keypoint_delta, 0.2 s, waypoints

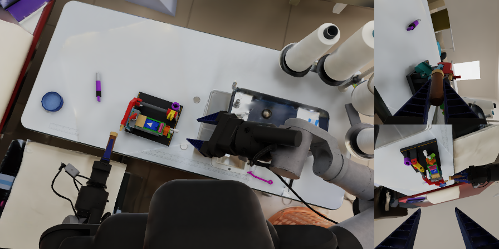R 22 875 144, -68 70 22, -45 -17 -87, 63. L -251 1051 134, 17 17 97, 27 -95 12, 22. Camera 1159, 0 98 18, 100 0 0

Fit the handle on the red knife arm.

R500500500502502503498500495 L506508497521473491535431505
